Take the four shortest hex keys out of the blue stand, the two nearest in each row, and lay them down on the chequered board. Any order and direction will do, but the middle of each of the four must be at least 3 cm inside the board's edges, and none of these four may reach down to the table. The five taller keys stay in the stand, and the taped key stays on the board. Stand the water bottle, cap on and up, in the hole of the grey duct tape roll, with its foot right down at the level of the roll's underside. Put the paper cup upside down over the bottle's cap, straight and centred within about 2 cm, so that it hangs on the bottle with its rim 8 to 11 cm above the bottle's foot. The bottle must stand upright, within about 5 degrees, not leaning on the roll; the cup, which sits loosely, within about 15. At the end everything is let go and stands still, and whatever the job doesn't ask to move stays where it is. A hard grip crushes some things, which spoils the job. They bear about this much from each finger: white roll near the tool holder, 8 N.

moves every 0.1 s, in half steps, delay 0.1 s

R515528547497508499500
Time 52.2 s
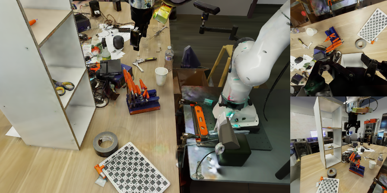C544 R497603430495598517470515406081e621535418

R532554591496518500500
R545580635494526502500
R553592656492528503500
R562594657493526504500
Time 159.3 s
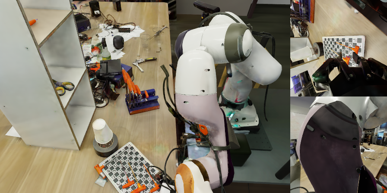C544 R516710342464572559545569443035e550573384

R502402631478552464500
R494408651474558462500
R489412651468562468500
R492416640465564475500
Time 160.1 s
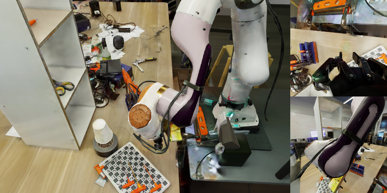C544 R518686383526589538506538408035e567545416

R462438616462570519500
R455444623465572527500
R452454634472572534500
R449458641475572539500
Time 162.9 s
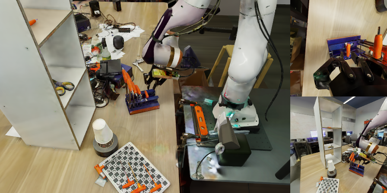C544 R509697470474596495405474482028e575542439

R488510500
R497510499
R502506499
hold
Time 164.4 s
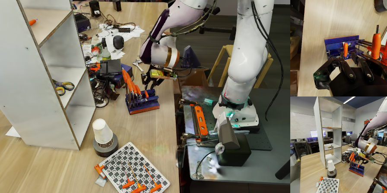C544 R506698470473596494406472480028e573544441

R505498497
R505500497
R507502496
R505502497
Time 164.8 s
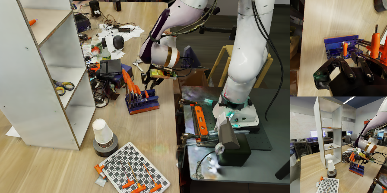C544 R506697471473596494406472480028e573543441

R503500498
hold
hold
hold
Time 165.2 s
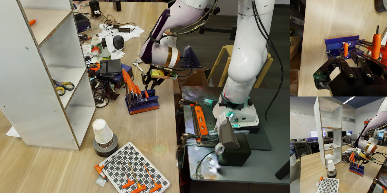C544 R506697470473596494406473480028e573543441

hold
hold
hold
R494520499
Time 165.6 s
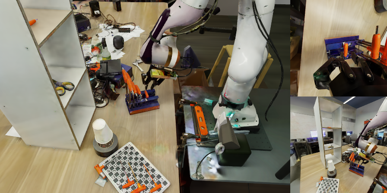C544 R506697470473596494406473480028e573543441

R487538499
R482556497
R477572501
R474574507
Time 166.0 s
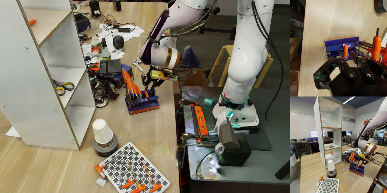C544 R506699468473596494406473480028e572544442

R474570512
R478554514
R482538513
R486526511
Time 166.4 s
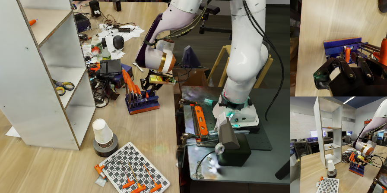C544 R505706468474596493406473480028e567549447

R486518509
R488516507
R490516506
R496516505500498500472
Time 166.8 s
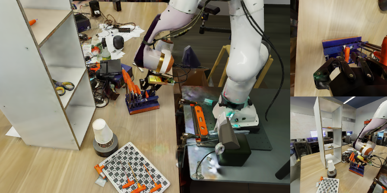C544 R503707469473596494406472481028e565550449

R499514506500498500472
R502508503500498500473
R500500500
hold
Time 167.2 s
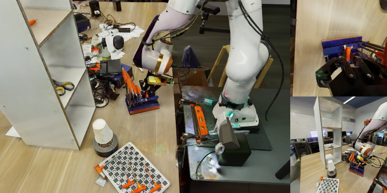C544 R503708470473596494406472480015e564552451

hold
R500500500500500500514
R508476495500500500484
R519452488500500500484
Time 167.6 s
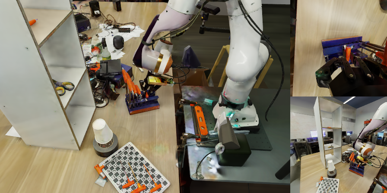C544 R503708470473596494406472480019e565551451

R519438488499500498477
R520426487499500498484
R522416486500502500484
R523412483500502500484
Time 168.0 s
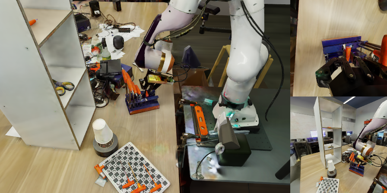C544 R503706470474596494406473479015e566550448

R524412482
R526418481
R527422478
R527424478
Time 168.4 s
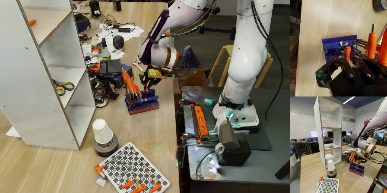C544 R503696470473596495406472479015e573543440

R527428478
R527428478
R527428478
R527428478
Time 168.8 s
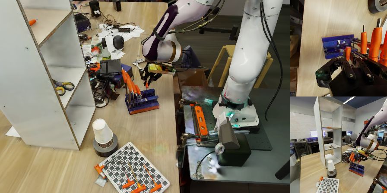C544 R503688470473596495406472479015e580540436

R527428478
R529426479
R528414480
R527402483
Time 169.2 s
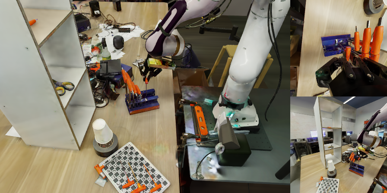C544 R502680470472596494407472479015e588537431

R528392485
R529388486500502496490
R524420452504486488490
R515454419508470479490
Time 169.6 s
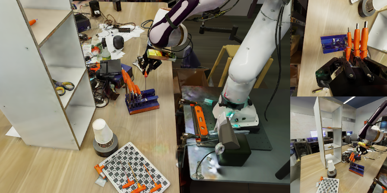C544 R501667469473596493407472477015e597535425

R504498375512452466490
R493528346514440458490
R492544337517432456490
R491552340522430456490
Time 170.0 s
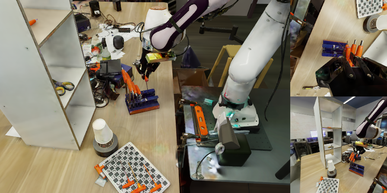C544 R501666452488599494414487451015e599534421

R498558355527430457490
R502560369531432459490
R508560381538432462490
R510558392542432466490
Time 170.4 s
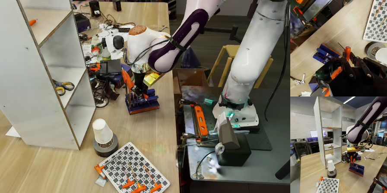C544 R500674428508599506439510421015e588536422

R508558400547432473490
R504556405551432480490
R498556411554432487490
R493556417555432494490
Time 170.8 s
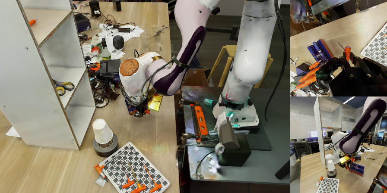C544 R501683410514594531476534409015e574541422

R485554417558430501490
R479554414557430509490
R471552405556430517490
R466550398553428523490
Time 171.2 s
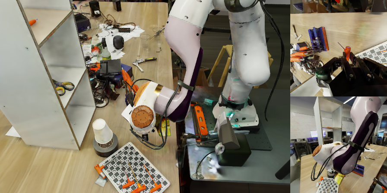C544 R501691396502585553508553416015e561548417

R461546390550428530490
R457544383547426534490
R455546391541434535490
R456548400534440535490
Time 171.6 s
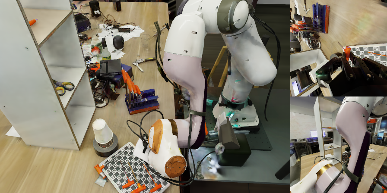C544 R499701378472570566533571438015e551560402

R459558431526456531490
R461564456519470526490
R463568483511484521490
R465570496506490520490
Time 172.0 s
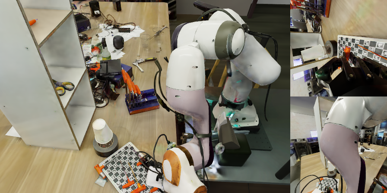C544 R498713363449558564541582459015e546575387

R466552502503494519490
R469532503503496519490
R472506501502496518490
R476492496499496517490
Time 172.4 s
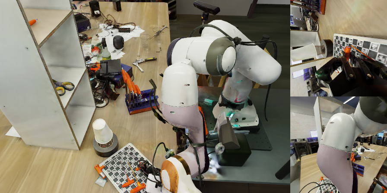C544 R496724363447555564540583462015e543584383

R479492497498494515490
R482490497498494515490
R482492497498494515521
R482492497498494515521
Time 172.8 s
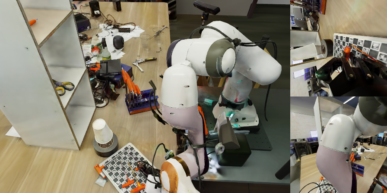C544 R495724363447555565540584462015e543585383

R486492500499496513521
R491492501499498510512
R494490502
R497490502
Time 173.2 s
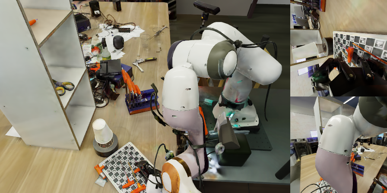C544 R494724363443552563536585462036e544586381

R498490504
R498490504
R499490503
R499490503
R499490503
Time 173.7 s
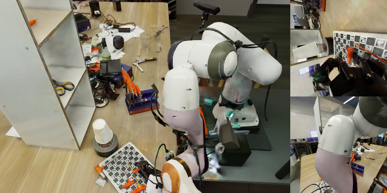C544 R493724363442552563535586462036e544586381

R501492502
R503494501
R504496502
R505498504
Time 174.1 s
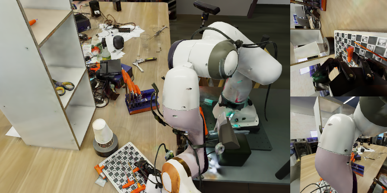C544 R493723363442551563534586462036e544585381

R507500503
R507500503
R504500502
hold
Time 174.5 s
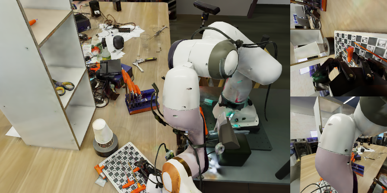C544 R493723363442551563534586462036e544585381

hold
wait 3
R505500497488500489500
R509500492476500477500
R511500488464500469500
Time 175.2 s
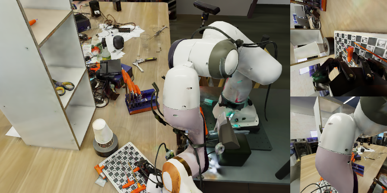C544 R494723362442553562536585461036e544584383

R512494493459500462500
R510476496463500464500
R514464496468500468500
R518432491479500478500
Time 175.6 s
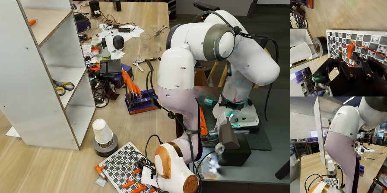C544 R494722360452572550548569446036e543576392

R522406486489500486500
R519380485496498493500
R515364486
R509352492
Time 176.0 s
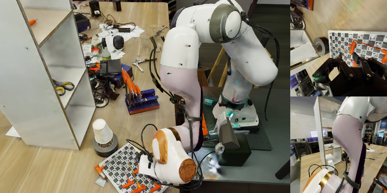C544 R496710359457578545552562441036e548565400

R504344500
R500342504
R499340506
R498386504
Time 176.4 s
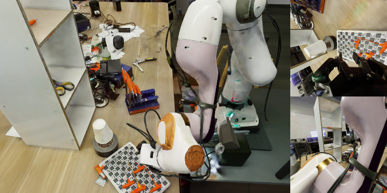C544 R497689358457578546552563442036e561552403

R497432499
R498474497
R500500493494500494500
R497508488493500493500
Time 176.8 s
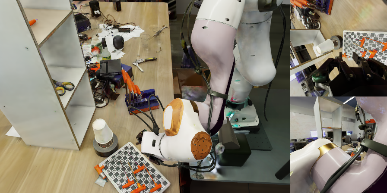C544 R498677360455576547551565443036e571544406

R493504485493500493500
R491502486495500496500
R491498486
R494498487
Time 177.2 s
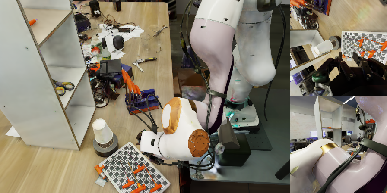C544 R498678360457578545552562442036e571544406

R495500489
R497502492
R498504497
R500506500
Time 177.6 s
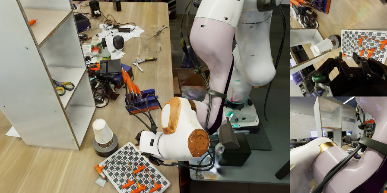C544 R497677358457579544552562441036e571544406

R500504500
hold
hold
R499498503
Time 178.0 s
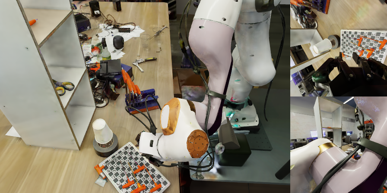C544 R497678358457579544553561441036e570545406

R499498503
hold
hold
hold
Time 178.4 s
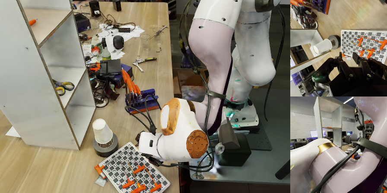C544 R497677358458579544552561441036e570545406

hold
hold
hold
hold
